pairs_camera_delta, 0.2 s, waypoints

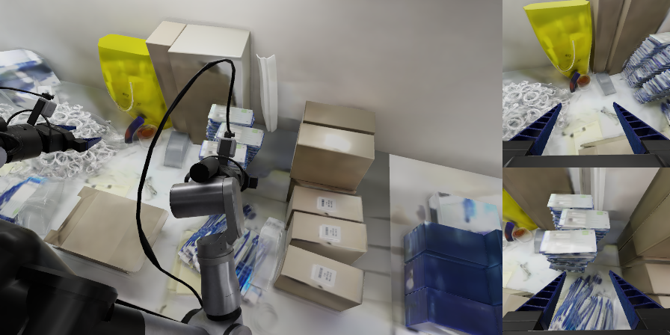R -53 15 786, 9 -21 97, 99 12 -6, 85. L -512 -107 848, 36 -29 88, 90 36 -25, 103. Camera 918, 0 -57 -82

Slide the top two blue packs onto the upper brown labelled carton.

R: position x=+0 y=-1 z=+8 rotation rx=-0.1 ry=+0.0 rz=+0.1 grip=-1
